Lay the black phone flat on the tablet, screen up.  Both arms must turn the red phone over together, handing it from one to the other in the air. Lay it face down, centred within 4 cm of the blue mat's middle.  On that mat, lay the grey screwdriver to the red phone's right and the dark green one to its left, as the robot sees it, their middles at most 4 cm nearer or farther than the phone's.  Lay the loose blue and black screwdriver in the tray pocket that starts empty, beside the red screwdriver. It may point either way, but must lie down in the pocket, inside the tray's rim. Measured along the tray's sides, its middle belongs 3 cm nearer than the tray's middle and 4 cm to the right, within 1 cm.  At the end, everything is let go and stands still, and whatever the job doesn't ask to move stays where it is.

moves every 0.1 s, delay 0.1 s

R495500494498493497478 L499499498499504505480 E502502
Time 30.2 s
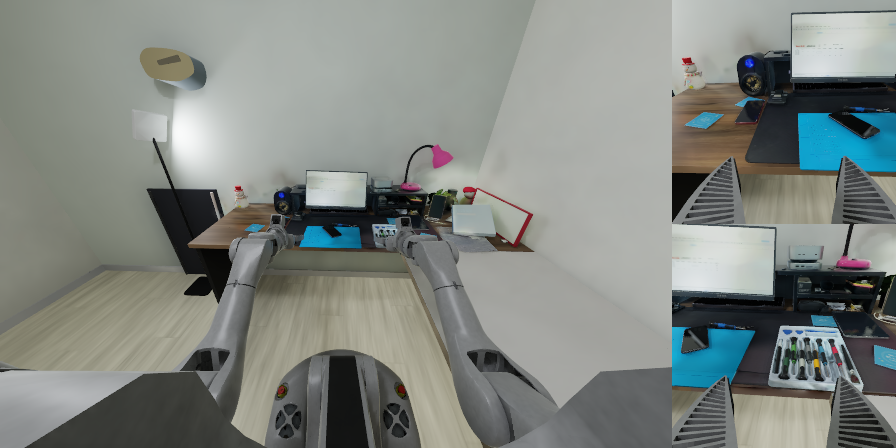C527 R557616442500543590600497502119e551593286 L446613443498544590600504500119e434592287 E500527

R490500489496485495477 L497499496497509510479
R490500486495483494490 L492498495496510514491
R493499487496483493500 L489496495497509514500
R491499487496483493500 L490496496497509514500
R493499487495483492500 L490496496497510514500
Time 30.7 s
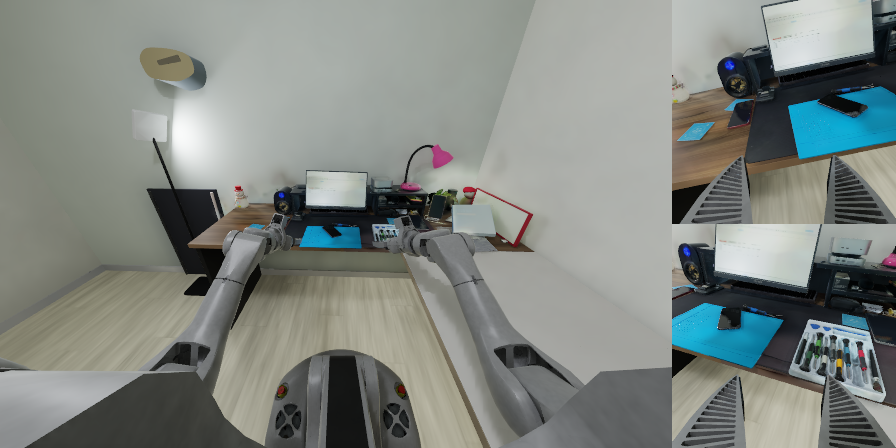C527 R551617436480549585596490528095e565593287 L446614441504549587596521484097e423588289 E500527

R492498487495483493500 L489495496497510514500
R495498488496483493500 L488495496497509514500
R494498488496483493500 L489495497497509514500
R494496489496483493500 L489494497497509514500
R493495490496483493500 L488493497497509514500
